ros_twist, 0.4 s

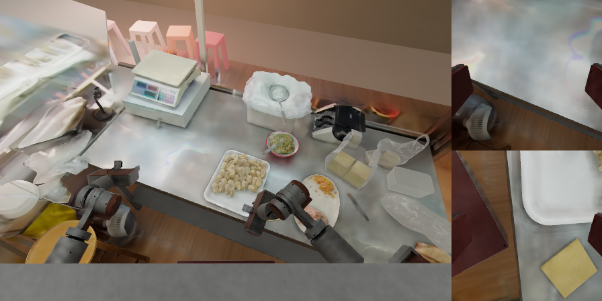R 371 -102 98, 29 15 -94, 88 -42 20, 84. L 551 427 162, 74 3 -67, 3 -100 -1, 84. Base. Camera 62 1 960, 59 0 -81, 0 -100 0

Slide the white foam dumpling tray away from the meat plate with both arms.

right_twist: {linear: {x: 0.000, y: 0.000, z: 0.000}, angular: {x: 0.00, y: 0.00, z: 0.00}}
right_gripper: {position: 0.084}
left_twist: {linear: {x: 0.000, y: 0.000, z: 0.000}, angular: {x: 0.00, y: 0.00, z: 0.00}}
left_gripper: {position: 0.084}
cmd_vel: {linear: {x: 0.010, y: 0.026}, angular: {z: 0.088}}
